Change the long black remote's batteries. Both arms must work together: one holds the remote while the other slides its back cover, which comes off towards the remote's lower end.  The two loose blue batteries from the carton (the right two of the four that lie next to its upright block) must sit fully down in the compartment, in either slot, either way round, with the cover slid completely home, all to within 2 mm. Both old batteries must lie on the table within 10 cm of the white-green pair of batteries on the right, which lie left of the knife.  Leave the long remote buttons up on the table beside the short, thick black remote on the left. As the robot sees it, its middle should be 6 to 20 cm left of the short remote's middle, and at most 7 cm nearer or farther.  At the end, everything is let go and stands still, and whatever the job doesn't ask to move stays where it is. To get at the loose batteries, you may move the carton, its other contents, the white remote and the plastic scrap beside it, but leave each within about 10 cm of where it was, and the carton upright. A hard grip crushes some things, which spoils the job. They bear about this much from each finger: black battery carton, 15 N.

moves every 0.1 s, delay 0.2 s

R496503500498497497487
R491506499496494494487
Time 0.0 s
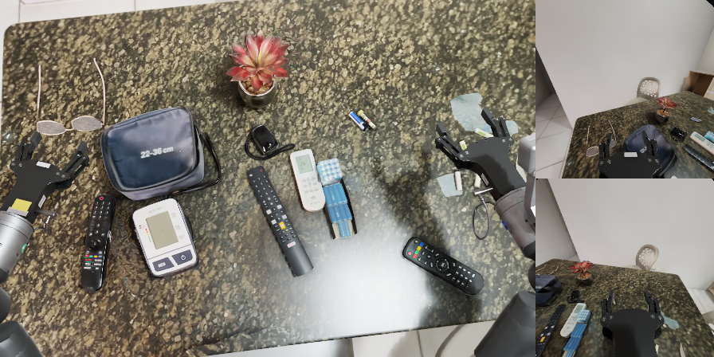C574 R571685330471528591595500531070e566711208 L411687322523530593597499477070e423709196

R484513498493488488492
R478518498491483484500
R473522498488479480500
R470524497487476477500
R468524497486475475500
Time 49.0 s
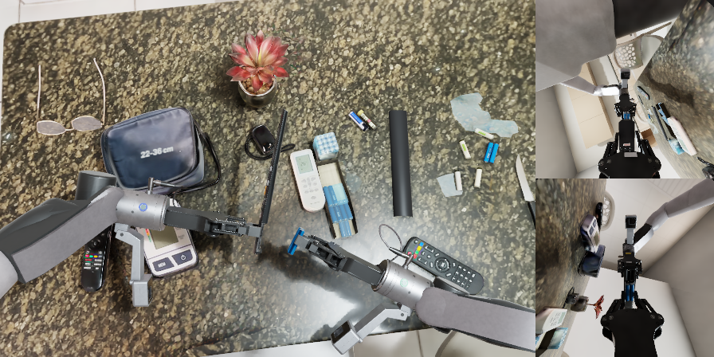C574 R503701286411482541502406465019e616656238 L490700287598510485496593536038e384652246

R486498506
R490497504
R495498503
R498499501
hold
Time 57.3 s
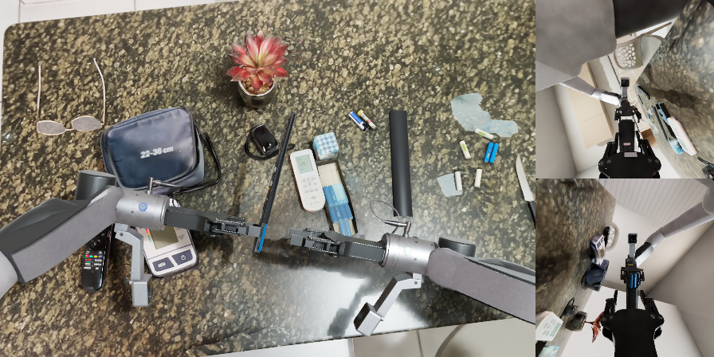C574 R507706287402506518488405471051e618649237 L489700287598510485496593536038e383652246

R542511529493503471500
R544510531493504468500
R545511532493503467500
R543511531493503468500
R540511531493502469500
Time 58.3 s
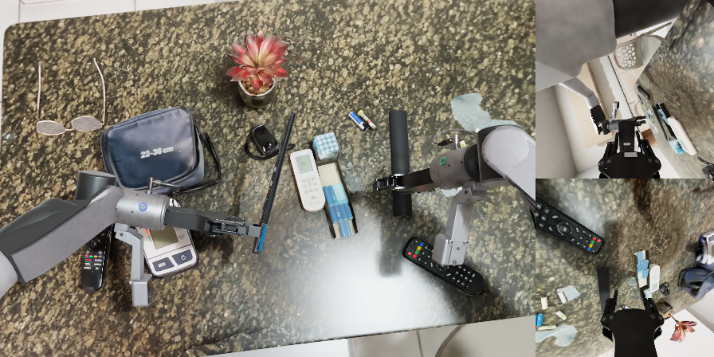C574 R554725314475596507403475500051e614639246 L489700287598510485496593536038e383652246

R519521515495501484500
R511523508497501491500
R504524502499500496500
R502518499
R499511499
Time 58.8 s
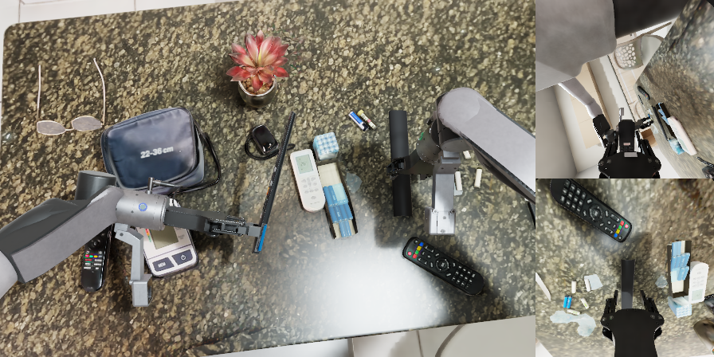C574 R562735320499600501400499503051e604640260 L489700287598510485496593536038e383652246

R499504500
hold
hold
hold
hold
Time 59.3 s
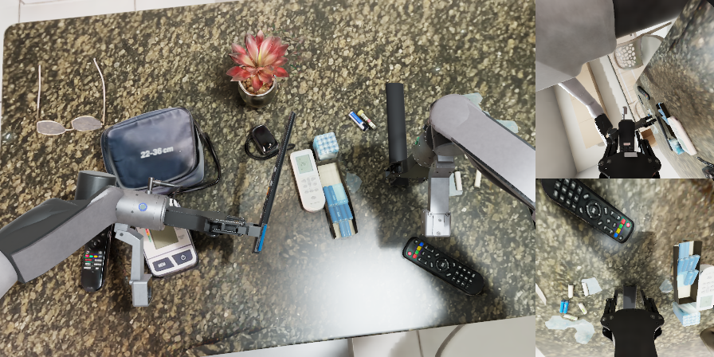C574 R562739320500600500400500503051e603641261 L489700287598510485496593536038e383652246

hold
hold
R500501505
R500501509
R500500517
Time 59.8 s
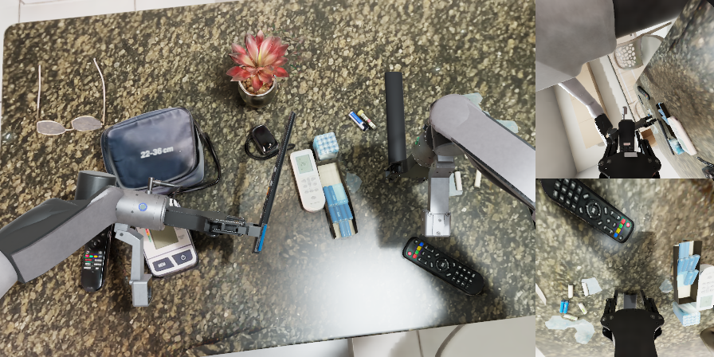C574 R562739320500600500400500503051e603641261 L489700287598510485496593536038e383652246

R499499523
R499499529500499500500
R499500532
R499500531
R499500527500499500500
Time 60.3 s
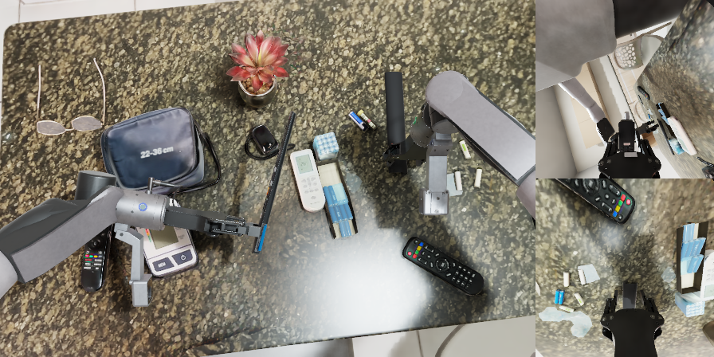C574 R562739330500600500400500502051e597643267 L489700287598510485496593536038e383652246

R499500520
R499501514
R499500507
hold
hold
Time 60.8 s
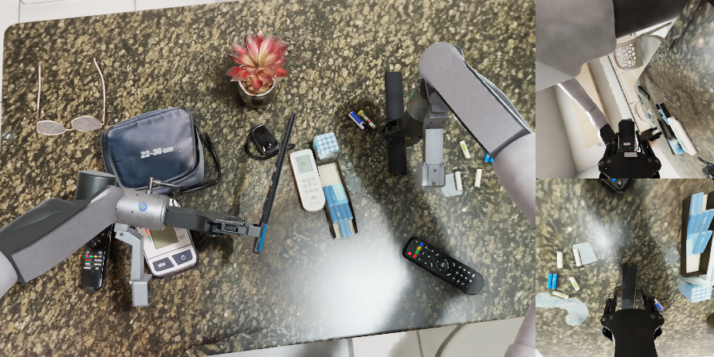C574 R562739341500600500400500501051e588645273 L489699287598510485496593536038e383652246

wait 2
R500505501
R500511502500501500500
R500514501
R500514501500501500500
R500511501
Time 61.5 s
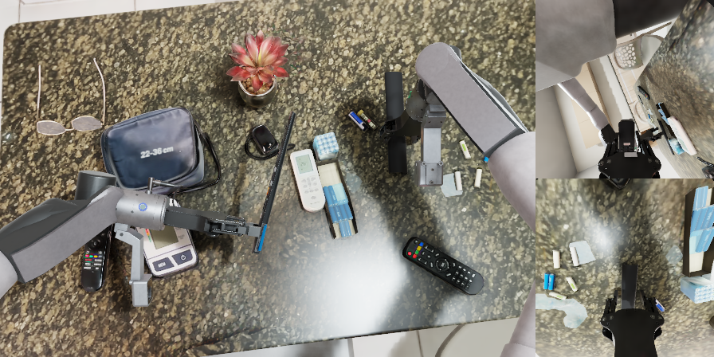C574 R562743342500600500400500502051e586647274 L489699287598510485496593536038e383652246

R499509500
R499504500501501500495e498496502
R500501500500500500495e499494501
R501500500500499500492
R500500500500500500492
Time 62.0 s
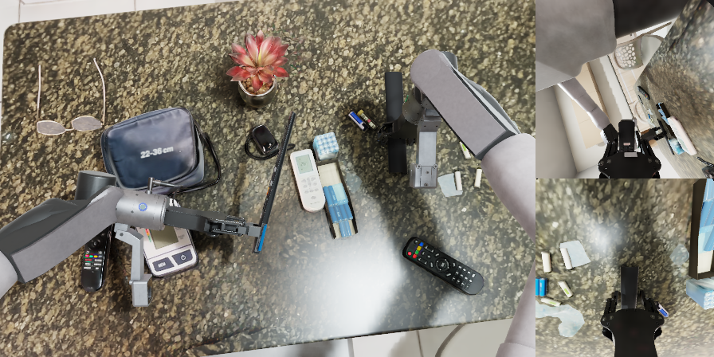C574 R561746342500600500400500503048e585648274 L489699287598510485496593536038e383652246

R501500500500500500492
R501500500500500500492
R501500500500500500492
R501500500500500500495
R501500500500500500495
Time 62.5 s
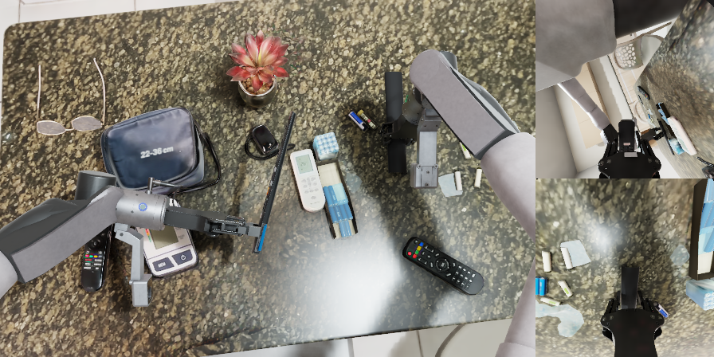C574 R561746342500600500400500502038e584648275 L489699287598510485496593536038e383652246

R501500500500500500506
hold
hold
hold
hold
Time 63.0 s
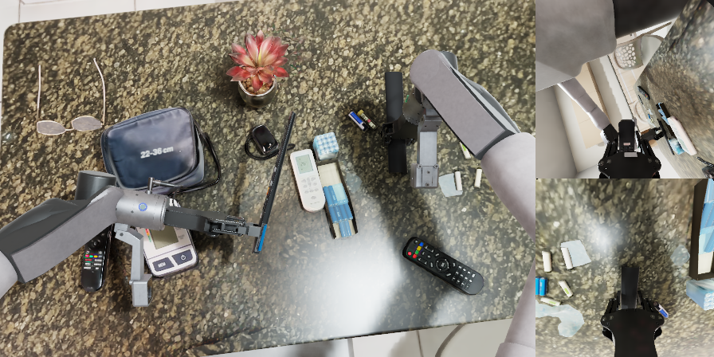C574 R561746342500600500400500502038e585647274 L489699287598510485496593536038e383652246

R500496500
R500491500
R499481501
R499473501
R495468497502500504500
R490466493504500508500
R481469483507499517500
